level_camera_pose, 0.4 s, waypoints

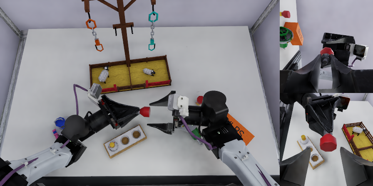R 27 676 195, -99 11 13, 12 -9 99, 63. L -30 680 212, 83 -2 55, -7 -99 7, 20. Camera 899, -2 93 37, 100 2 0
R507669299401511513512491599063 L493670303583498555493401507020

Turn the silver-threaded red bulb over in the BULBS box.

R504669300401511513512490599064 L493670303583498555493401507000
